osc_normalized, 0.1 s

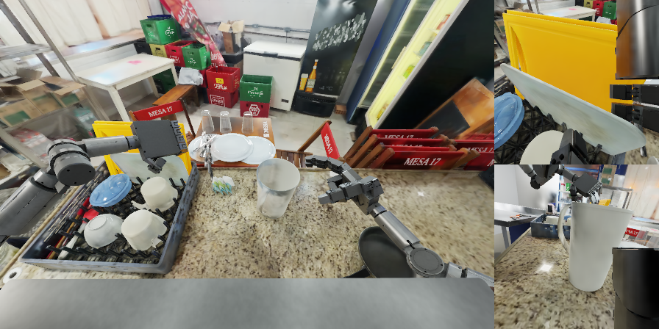R 365 -251 238, -16 94 -31, -72 10 69, 162, tips -101 4 163, -215 -173 118, -194 -199 119, -51 -80 42, -35 -101 41. L 527 344 239, 29 61 -74, 95 -28 14, 64, tips -107 48 147, -131 114 146, -109 133 147, -47 84 40, -28 103 41. Base. Camera 35 1 725, 68 -1 -73, 0 -100 1

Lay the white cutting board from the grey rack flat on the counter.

[0.000, 0.000, 0.000, 0.000, 0.000, 0.000, -1.00, 0.000, 0.000, 0.000, 0.000, 0.000, 0.000, 0.000, 0.000, 0.000, 0.000, 0.000, 0.000, 0.000, 0.000, 0.000, -0.006, 0.033, -0.003, -0.037, 0.002, 0.008, 0.26, 0.000, 0.000, 0.000, 0.000, 0.000, 0.000, 0.000, 0.000, 0.000, 0.000, 0.000, 0.000, 0.000, 0.000, 0.000, 0.000, 0.000, 0.000]
